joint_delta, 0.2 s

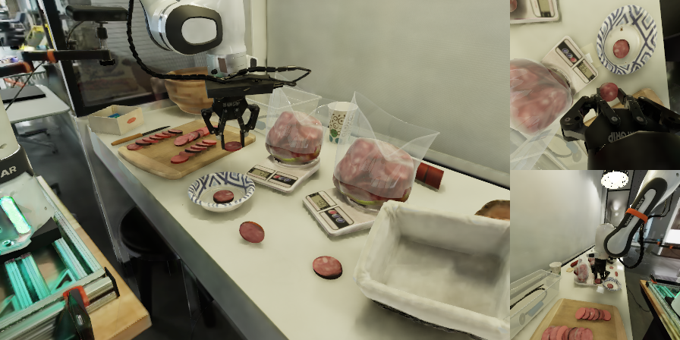R joints 5 13 -13 -143 6 157 -74, 465 -70 94, 0 0 -100, -87 50 0, 46. Camera 1 -667 416, 59 66 -47, 73 -68 -3

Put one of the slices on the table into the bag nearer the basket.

R496509502511503494491459
